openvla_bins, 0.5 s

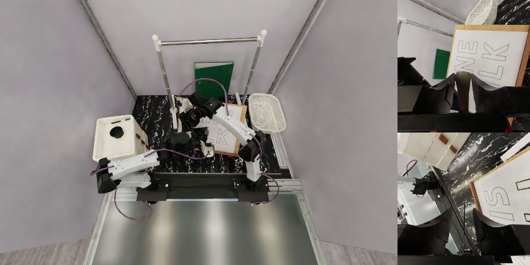R -73 -24 817, -69 33 65, 45 -51 74, 42. L 39 -2 761, 82 -37 43, 12 85 51, 33. Camera 959, -2 -51 -86

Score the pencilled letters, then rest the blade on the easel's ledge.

128 128 129 127 128 128 127 128 128 128 128 128 128 0
